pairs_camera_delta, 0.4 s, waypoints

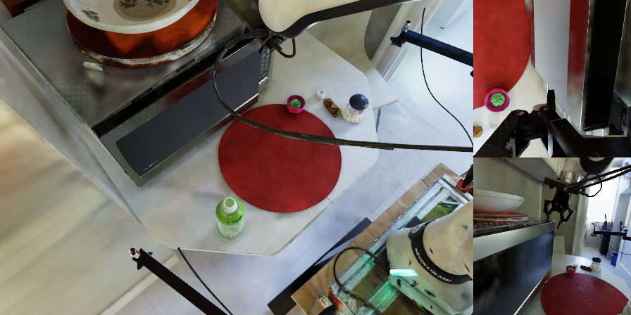R 47 -291 752, -19 24 95, -63 -77 7, 56. Camera 826, 0 -45 -89

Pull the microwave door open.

position x=+40 y=+54 z=-32 rotation rx=-5.4 ry=+7.9 rz=+7.2
